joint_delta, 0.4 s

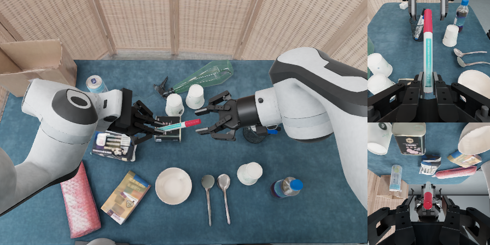R joints -10 -9 13 -148 70 110 -1, 393 -36 241, -6 87 -49, -100 -7 0, 45. L joints -19 -13 16 -156 -65 128 87, 384 89 192, 6 -76 -65, -100 -7 0, 14. Camera 148 10 848, 37 0 -93, 5 -100 1

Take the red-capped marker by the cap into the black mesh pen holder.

R507507508499513514497501 L500500500500500500500486
